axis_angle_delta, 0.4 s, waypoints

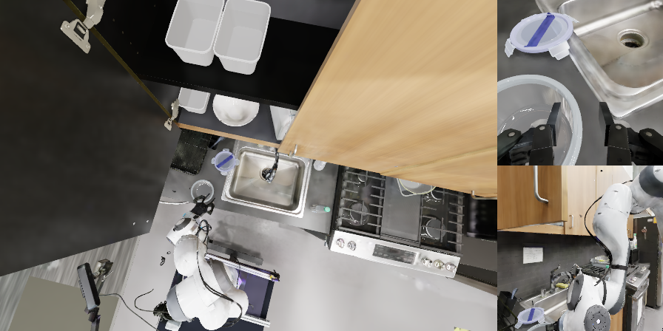R 434 230 83, 77 -28 -57, -39 -92 -7, 41. Camera 460 -4 1379, 18 5 -98, 27 -96 0

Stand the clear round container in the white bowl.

position: 0.5 0.6 -1.7; rotation: -0.32 -0.79 -0.53 0.7; gripper: 4.2
